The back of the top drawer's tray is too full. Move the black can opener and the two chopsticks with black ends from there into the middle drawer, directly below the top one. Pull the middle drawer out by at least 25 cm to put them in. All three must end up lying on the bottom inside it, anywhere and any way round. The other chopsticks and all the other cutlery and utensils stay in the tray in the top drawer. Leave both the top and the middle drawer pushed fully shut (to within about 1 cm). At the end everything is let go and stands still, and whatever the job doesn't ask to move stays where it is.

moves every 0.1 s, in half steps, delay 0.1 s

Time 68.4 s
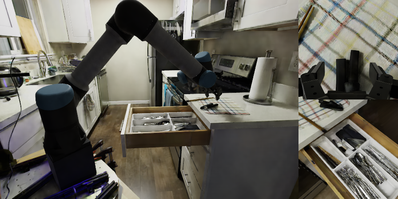C520 R601575469541586529557500418062

R494462497500500498460
R496462498500500498460
R496462496500500498460
R498472498500500498468
R498480498500500498479
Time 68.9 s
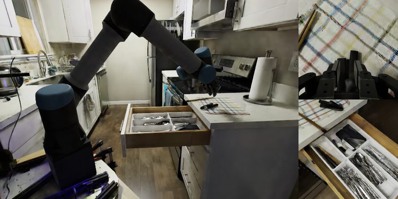C520 R600569469541586529557500418017

R500486500500500498488
R500488500
R502486500
R502486500
R502490500
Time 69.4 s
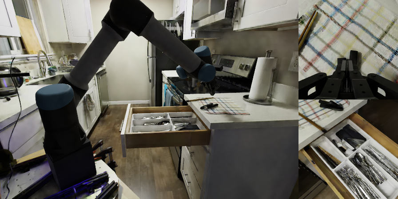C520 R599568469542586529557500418001

R502494500
hold
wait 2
R487504513498498502499
R451520545492492501499
R397542590486484503499
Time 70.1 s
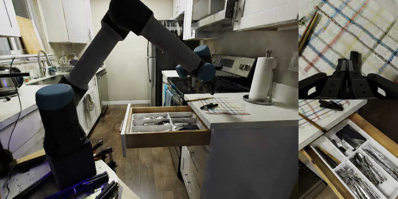C520 R598568470542586529558499418001

R337562629476474502499
R280574647470468499499
R234582649464460496499
R318554591476474496499
R301552577472470495499
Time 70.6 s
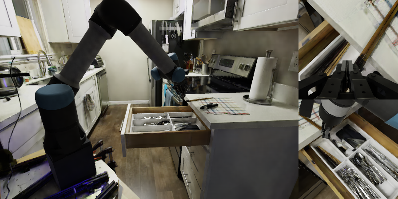C520 R556582498537591519574483435001

R260556565469466491499
R288548555473468491499
R290540529473468487499
R272538512469462485499
R298534508475468487499
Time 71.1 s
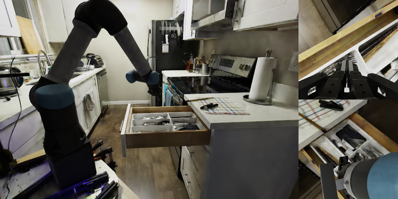C520 R502594510541591507586463465001

R320522488477468484499
R316518470478466482499
R272520451470456475499
R324512446478464478499
R372506453484472482499
